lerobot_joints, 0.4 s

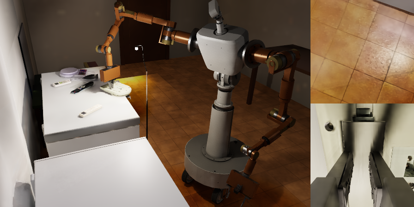R joints 42 14 -45 -93 100 59 110, 578 -615 49, 0 0 -100, -99 -14 0, 11. L joints 73 98 -93 -81 9 44 -17, 528 457 -315, 49 -1 -87, 0 -100 1, 84. Base. Head -53 46. Camera 1598 947 850, -61 -65 -45, -73 68 0
{"right_j1.pos": 41.8, "right_j2.pos": 14.1, "right_j3.pos": -45.3, "right_j4.pos": -93.2, "right_j5.pos": 100.2, "right_j6.pos": 59.0, "right_j7.pos": 109.9, "right_grip.pos": 13, "left_j1.pos": 73.1, "left_j2.pos": 98.1, "left_j3.pos": -93.4, "left_j4.pos": -81.3, "left_j5.pos": 9.1, "left_j6.pos": 44.4, "left_j7.pos": -16.7, "left_grip.pos": 100, "forward.pos": 0.0, "left.pos": 0.0, "turn_left.pos": 0.0, "pan.pos": -53.1, "tilt.pos": 45.8}

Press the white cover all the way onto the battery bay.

{"right_j1.pos": 42.2, "right_j2.pos": 14.0, "right_j3.pos": -45.4, "right_j4.pos": -93.3, "right_j5.pos": 100.2, "right_j6.pos": 59.6, "right_j7.pos": 109.9, "right_grip.pos": 13, "left_j1.pos": 73.1, "left_j2.pos": 98.1, "left_j3.pos": -93.4, "left_j4.pos": -81.3, "left_j5.pos": 9.1, "left_j6.pos": 44.4, "left_j7.pos": -16.7, "left_grip.pos": 100, "forward.pos": 0.0, "left.pos": 0.0, "turn_left.pos": 0.0, "pan.pos": -53.0, "tilt.pos": 45.7}
